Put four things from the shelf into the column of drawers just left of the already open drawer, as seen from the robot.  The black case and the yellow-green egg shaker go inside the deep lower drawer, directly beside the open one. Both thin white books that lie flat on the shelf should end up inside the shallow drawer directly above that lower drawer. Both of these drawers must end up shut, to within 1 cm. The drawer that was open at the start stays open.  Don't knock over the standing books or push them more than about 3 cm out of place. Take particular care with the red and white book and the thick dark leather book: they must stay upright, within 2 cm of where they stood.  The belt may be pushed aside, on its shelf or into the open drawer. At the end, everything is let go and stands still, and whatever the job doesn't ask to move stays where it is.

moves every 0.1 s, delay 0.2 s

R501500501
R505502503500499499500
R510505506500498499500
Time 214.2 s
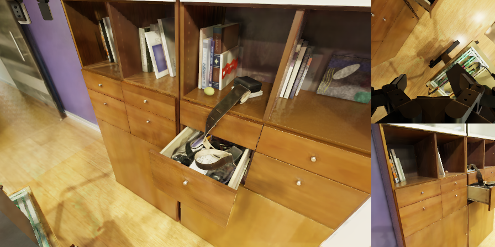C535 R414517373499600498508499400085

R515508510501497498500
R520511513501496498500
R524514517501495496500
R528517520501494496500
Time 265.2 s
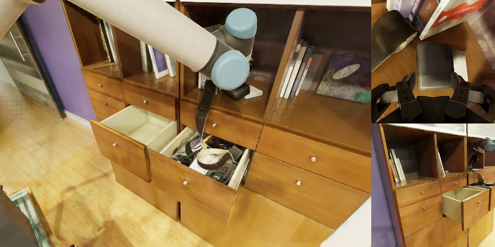C535 R552574423522578558580451535064

R501511509497499500500
R501512509497499500500
R502512510497500500500
R501512510497500500500
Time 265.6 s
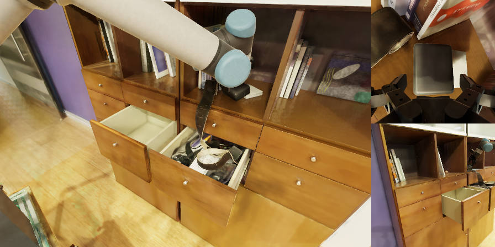C535 R554576426523580555579452537085

R501512509
R501512509497499501500
R500511507
R499511506497500502500
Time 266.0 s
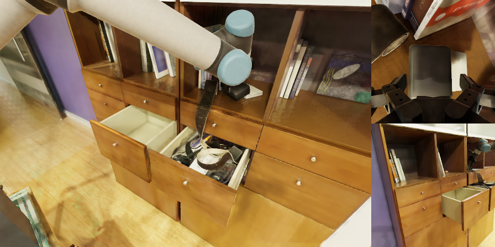C535 R555578429523582552579453539085

R499512505498500503500
R499513505497500504500
R499512504498499504500
R498512504498500504500
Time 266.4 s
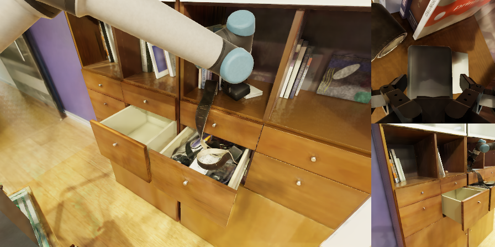C535 R556579430522584550580455540085

R498512503498500504500
R498512503498500504500
R498512503498499504500
R498511503499499504500
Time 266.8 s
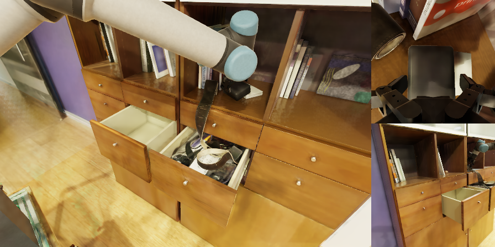C535 R556581431519586548582459541085

R498511503499500503500
R497511503499500503500
R498511503498500503500
R498510503498499503500
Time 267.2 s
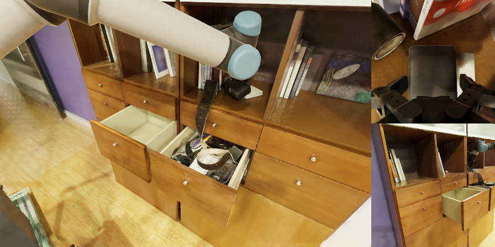C535 R557582431516587547583462542085

R498510503498500503500
R498510502499500503500
R498510502499500503500
R498510502499499503500
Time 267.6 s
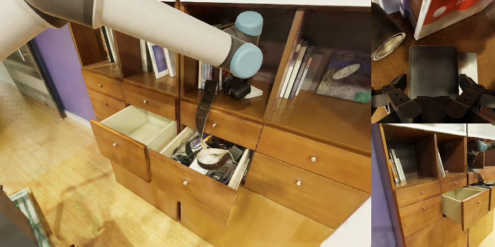C535 R557583432513588546584465542085

R498510502498500503500
R498510503498500503500
R498509502
R498508502
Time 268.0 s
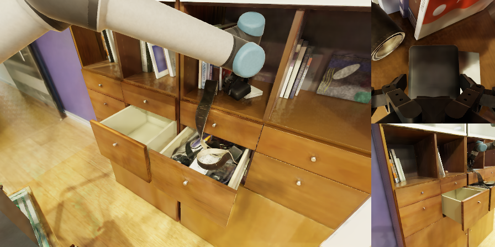C535 R557584432511589545585468543085

R498507502
R498507502
R498505501
R499503500
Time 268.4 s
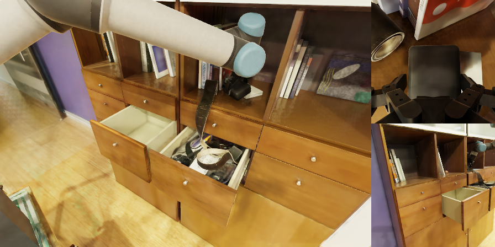C535 R557585432510589544585469543085

hold
hold
hold
hold
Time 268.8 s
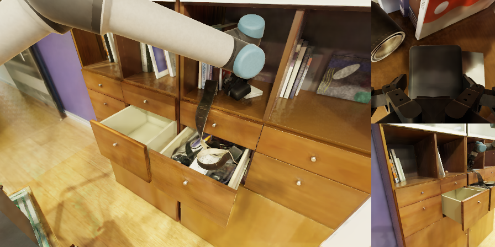C535 R556586432510589544585470543085

R500500500500500500460
R500500500500500500460
R500500500500500500460
R500500500500500500460
R500500500500500500460
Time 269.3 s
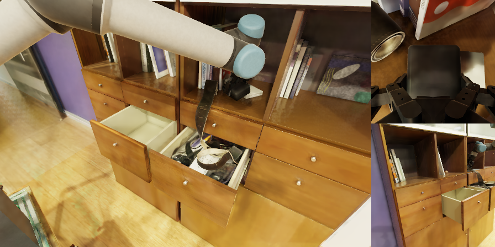C535 R556586432510589544585470543076

R500500500500500500460
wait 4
R499497499502500498490
R499494499503500496490
R498490496505500492490
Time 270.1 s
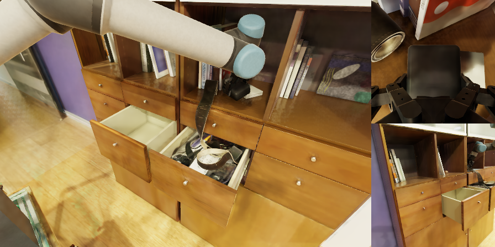C535 R556586432510589544585470543076

R498486493505500489490
R498479485506498484490
R499474479505497482490
R500470472504494480490
